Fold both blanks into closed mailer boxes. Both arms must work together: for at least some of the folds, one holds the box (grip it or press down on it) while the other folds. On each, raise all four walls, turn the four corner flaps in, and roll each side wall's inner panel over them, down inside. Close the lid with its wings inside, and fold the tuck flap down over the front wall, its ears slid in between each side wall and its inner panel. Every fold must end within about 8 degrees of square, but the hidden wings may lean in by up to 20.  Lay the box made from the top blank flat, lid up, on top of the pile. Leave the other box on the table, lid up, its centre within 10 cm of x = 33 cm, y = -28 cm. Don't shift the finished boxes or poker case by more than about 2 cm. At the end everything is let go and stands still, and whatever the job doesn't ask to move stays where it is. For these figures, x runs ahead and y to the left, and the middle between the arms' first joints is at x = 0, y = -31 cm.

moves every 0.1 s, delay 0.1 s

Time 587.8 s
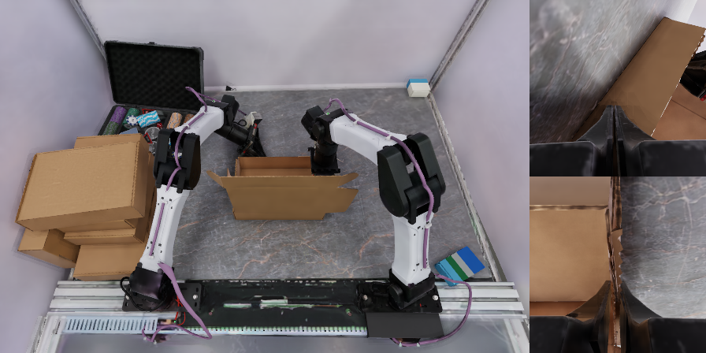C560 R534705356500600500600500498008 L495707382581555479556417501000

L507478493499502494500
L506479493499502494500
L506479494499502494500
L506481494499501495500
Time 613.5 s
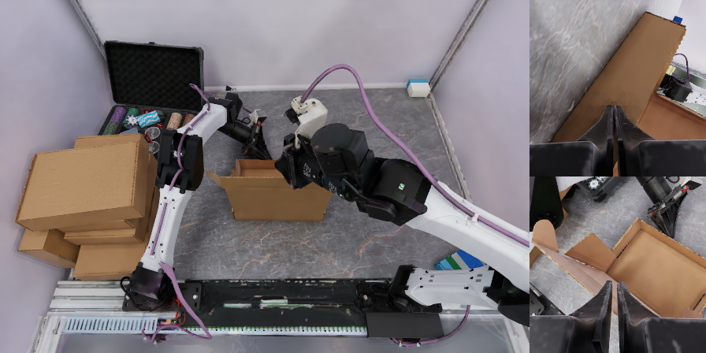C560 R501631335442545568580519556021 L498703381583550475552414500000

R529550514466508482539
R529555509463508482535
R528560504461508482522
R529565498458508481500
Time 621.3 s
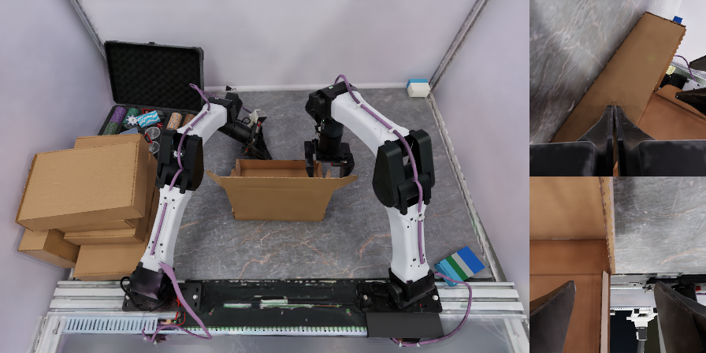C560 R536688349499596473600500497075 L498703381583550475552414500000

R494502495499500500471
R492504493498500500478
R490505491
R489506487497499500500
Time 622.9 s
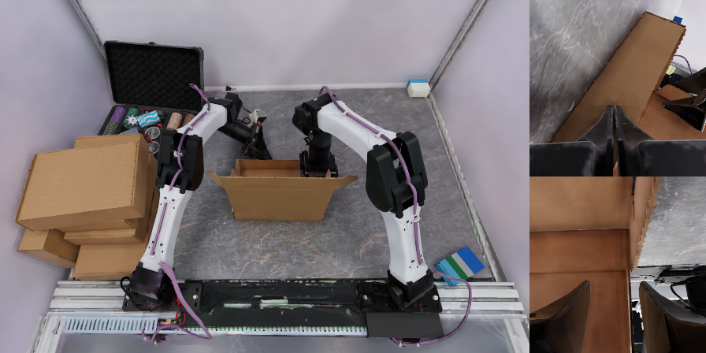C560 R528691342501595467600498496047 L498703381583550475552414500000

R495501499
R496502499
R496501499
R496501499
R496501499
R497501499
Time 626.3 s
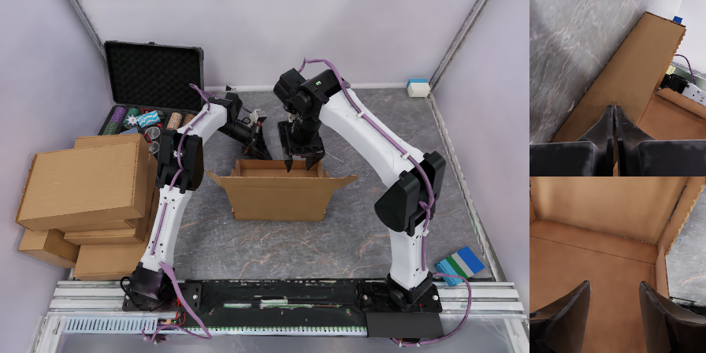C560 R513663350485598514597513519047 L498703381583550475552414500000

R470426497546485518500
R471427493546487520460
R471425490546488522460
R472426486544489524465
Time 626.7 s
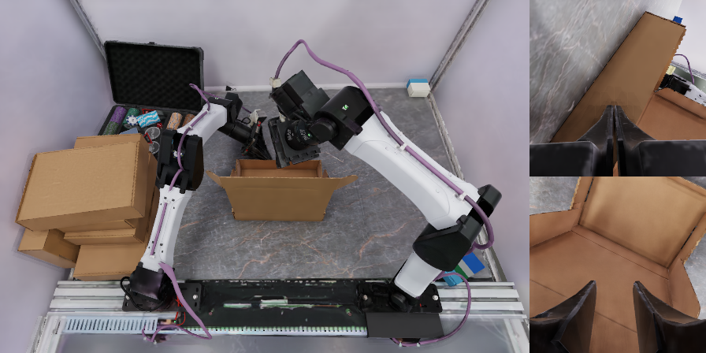C560 R504644342464583543590517541021 L498703381583550475552414500000

R472428483542490525494
R474438479539491525500
R476446475536491526500
R479461474532493524500
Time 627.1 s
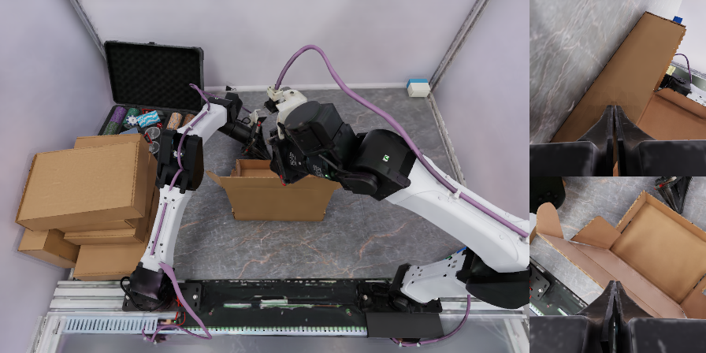C560 R496630330442557558578518560000 L498703381583550475552414500000

R482469475529495524500
R486486482526498521500
R489500487524501518500
R497521497521506513500
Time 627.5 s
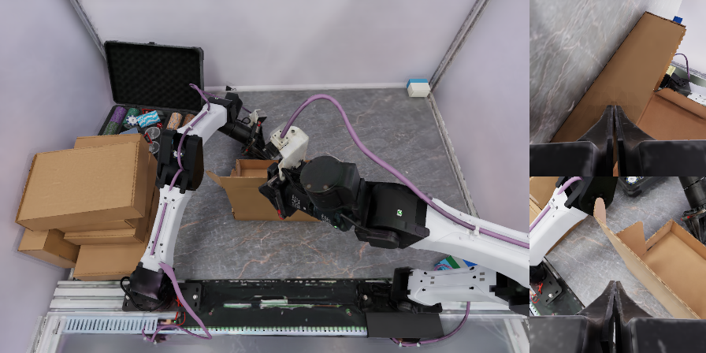C560 R491631318428536559567514573000 L498703381583550475552414500000

R502534504520509510500
R514547511518512507500
R522553514518514505500
R518526514514512507500
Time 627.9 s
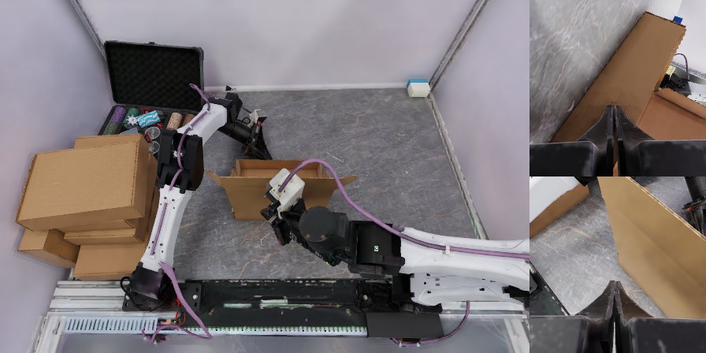C560 R494656315431531565569500573000 L498703381583550475552414500000

R510496513511510510500
R502471513509508514500
R500471511507506513500
R502477508506505510500
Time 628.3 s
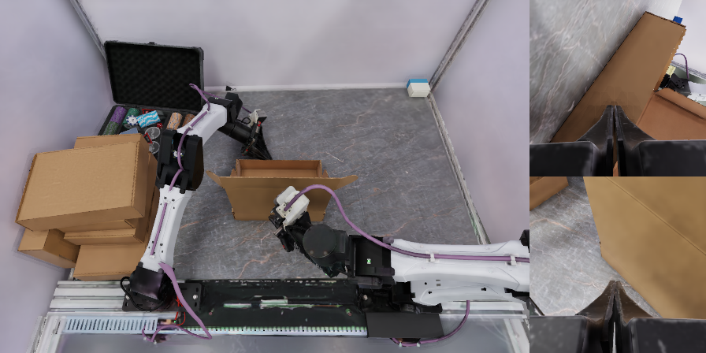C560 R495660316434526570572497569000 L498703381583550475552414500000

R503482507505504508500
R503486506504504506500
R502491503503502504500
R501497502
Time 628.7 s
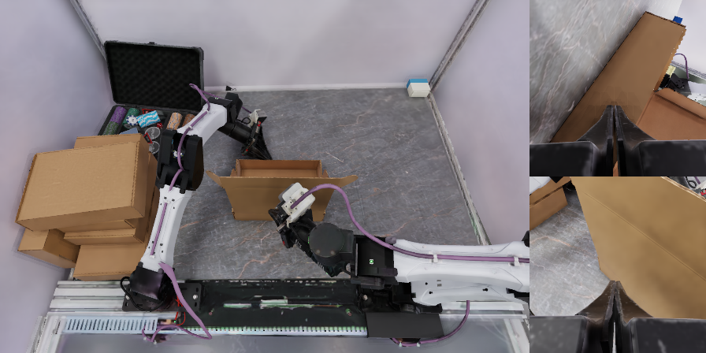C560 R496656318435519573574498567000 L498703381583550475552414500000

hold
hold
hold
hold
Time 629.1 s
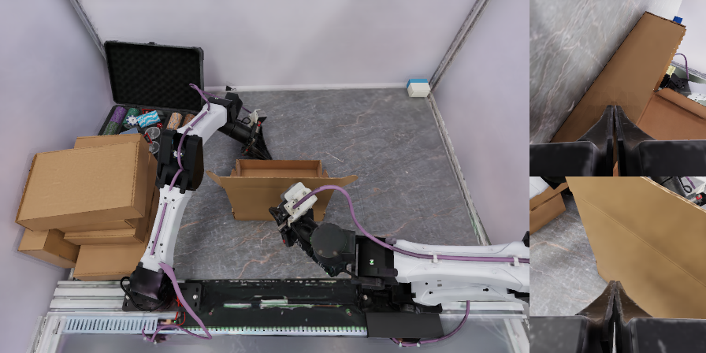C560 R496655318435517574575498566000 L498703381583550475552414500000

hold
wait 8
R501498513
R501495526
R501497539499501499500
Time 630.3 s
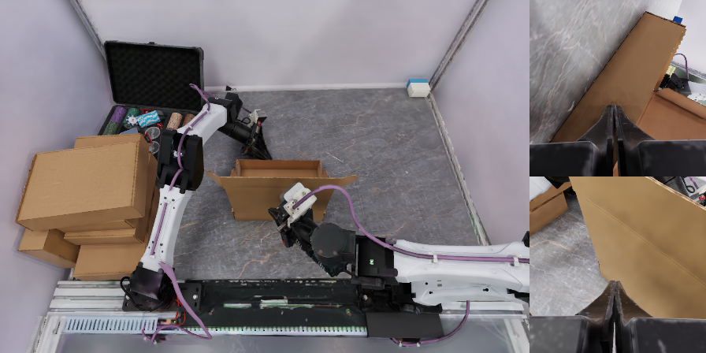C560 R496655319434517573574499567000 L498703381583550475552414500000

R500498545499501499500
R494497530
R491496529497498498500
R490495532494500497500
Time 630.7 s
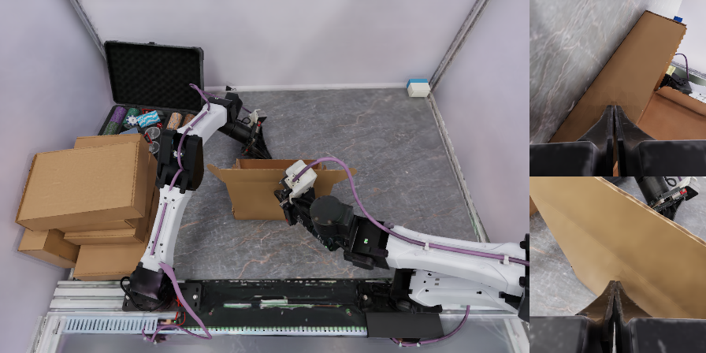C560 R499659331438523575577498564000 L498703381583550475552414500000

R490499539492503495500
R495508544490506493500
R497517538488505492500
R498522535487506492500
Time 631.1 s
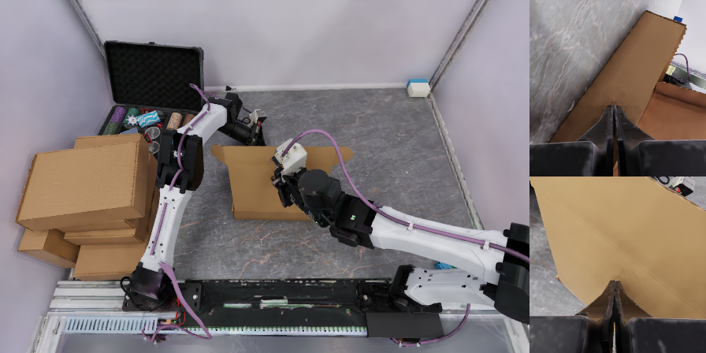C560 R498661343443532575579498561000 L498703381583550475552414500000

R498524532487506492500
R498525529487506493500
R498523523488506494500
R499520519489506495500
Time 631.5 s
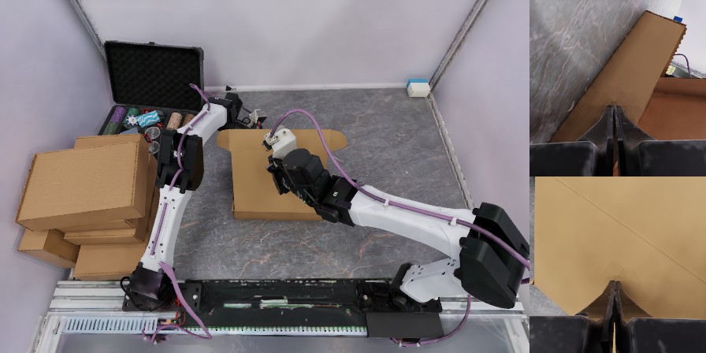C560 R498670353452548573583497556000 L498703381583550475552414500000

R499515515491505497500 L496495512507499500500
R499512513493505498500 L492490524514497501500
R499509512495504499500 L489484534520496502500
R499506511496504499500 L485479544526495504500
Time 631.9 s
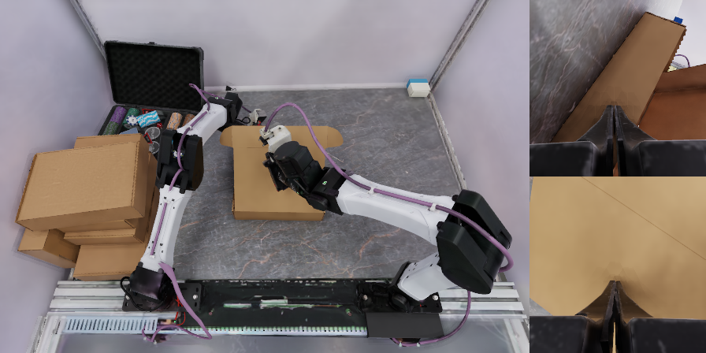C560 R498675355456555571584498554000 L498703382583551477552414498000

R498502510497503500500 L483472548529495506500
R498500509498503500500 L483467548530495507500
R498499509498503501500 L484464544530495509500
R498499509499503501500 L484464540529495511500
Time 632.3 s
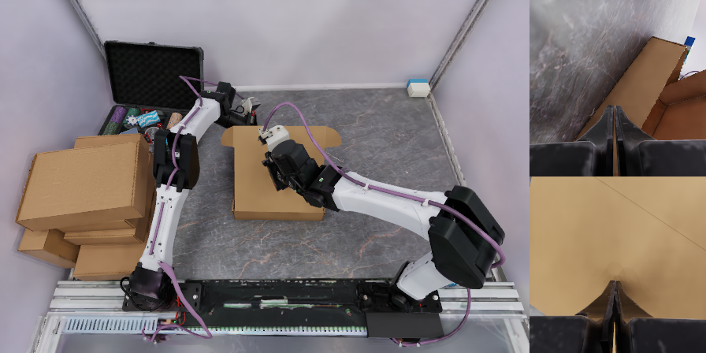C560 R498678356458558569585498553000 L494701392581557490556418486000

R498500509498503500500 L484465534527495513500
R498502510498504500500 L483466531526494514500
R498505511497504499500 L486472525521495510500
R499508512496505499500 L490477519516497507500
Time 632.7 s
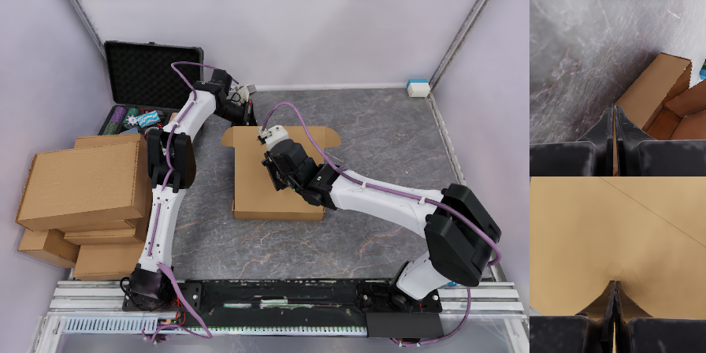C560 R498679356459560569585498552000 L491696399575566504565428476000

R499514515493506497500 L493485513511499504500
R500519517491507496500 L494493509508499504500
R499523516490508496500 L495493508508500503500
R501524513490508496500 L495492508507500502500
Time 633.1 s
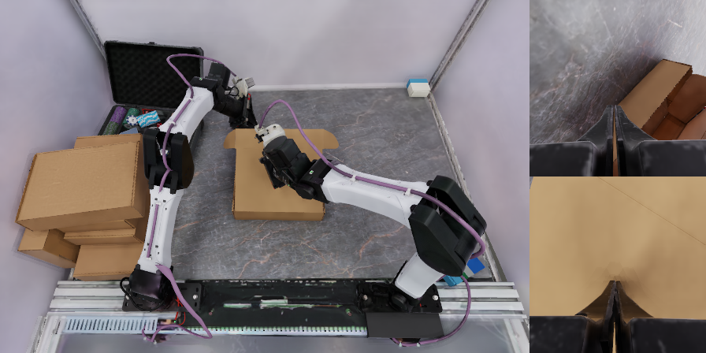C560 R497684359464566566587498549000 L490693401573568510567432472000

R501520509491507497500 L496492507506500502500
R501515508492506497500 L497491505505500501500
R500512507493506498500 L498491504504500500500
R500510507494505498500 L499491503503500499500
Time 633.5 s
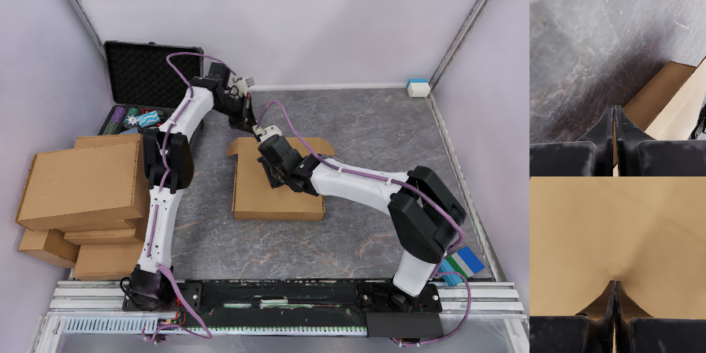C560 R498691361470573562589498545000 L489693402571569512569434470000

R500510507495505499500 L500494502
R501507506496504499500
R500507506496504499500 L501504499
R500507506496504499500 L501504498
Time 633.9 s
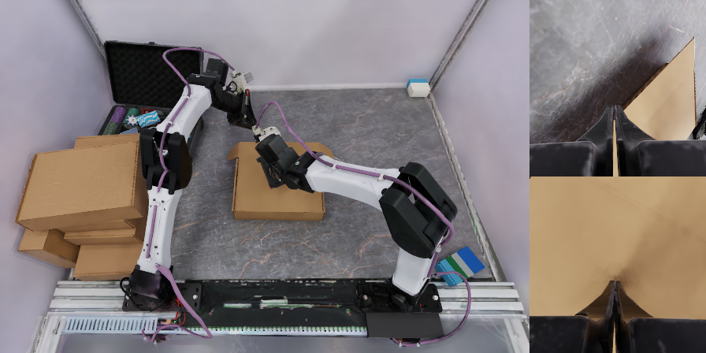C560 R498694361473576559590499543000 L488690404572568514569435467000

R500508506496505499500 L501504498
R501507505496504499500 L501504498
R502507504497504499500 L501504499
R502507504497503498500 L501504498
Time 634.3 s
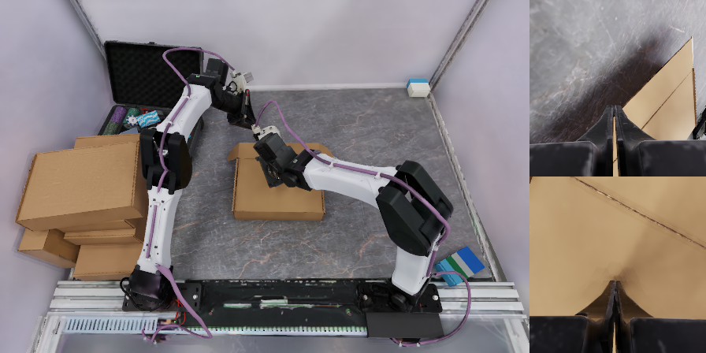C560 R497694361474577558591499542000 L488690404572568514569435467000

R502507504498503498500 L501504499
R502507504498502498500 L501504499
R502507504498502499500 L501504499
R503507503498502499500 L501504499
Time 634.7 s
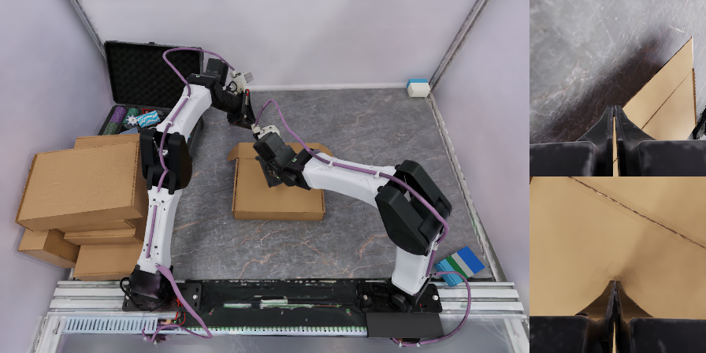C560 R497694362474577558591500541000 L488690404572568514569435467000

R504507502498502498500 L501504499
R504507500 L501503499
R504507499 L501503499
R504507499 L501503499
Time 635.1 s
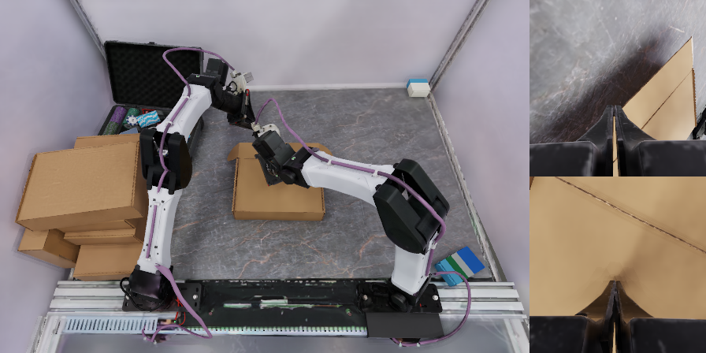C560 R497694363475578558592500540000 L489690403572568514568435467000

R504507499 L500503499
R504506499 L500503499
R504506499 L500502499
R504506499
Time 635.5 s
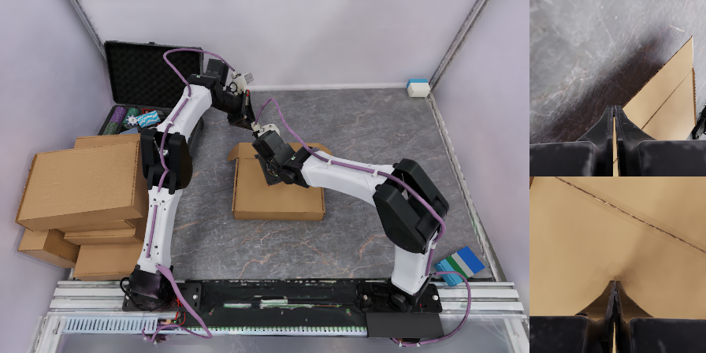C560 R497694363475578558592500540000 L489691403572568514568434468000

R504506499
R504507499
R504492499 L497498498497495504500
R504478499 L494495495493490507500
R504463498 L491492493490485510500
R502450500 L488488492488482513500
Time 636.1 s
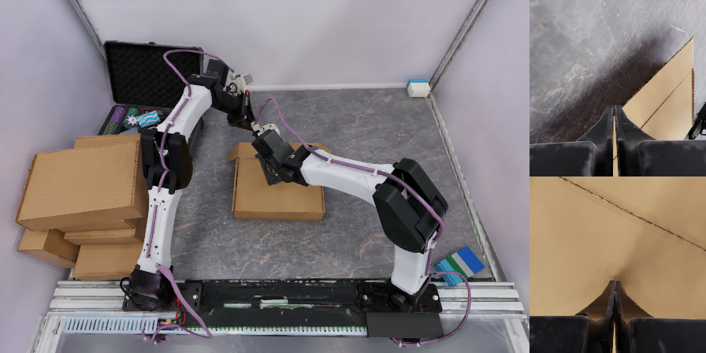C560 R497694362477580556592499540000 L488691403570570513570434473000

R514458505497503504500 L486483493489481513500
R530471509492505507500 L487477494491482513500
R535482508491506507500 L490477495494485511500
R538484509489506509500 L484479489498490512500
